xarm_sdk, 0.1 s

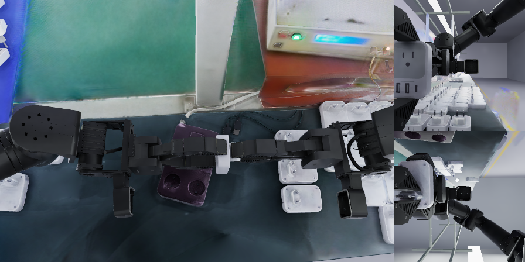R 318 -75 196, 0 100 0, 0 0 100, 14. L 321 -54 177, 1 -100 0, 0 0 -100, 83. Camera 168 3 757, 32 -1 -95, -3 -100 0
right.set_servo_cartesian([318.2, -75.2, 196.2, 90.3, -0.2, -179.7])
right.set_gripper_position(112)
left.set_servo_cartesian([320.8, -54.1, 177.1, -89.7, 0.0, -179.7])
left.set_gripper_position(652)

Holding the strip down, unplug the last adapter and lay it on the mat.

right.set_servo_cartesian([318.2, -75.2, 196.2, 90.4, -0.2, -179.8])
right.set_gripper_position(1)
left.set_servo_cartesian([319.7, -53.4, 177.1, -89.8, -0.1, -179.7])
left.set_gripper_position(802)
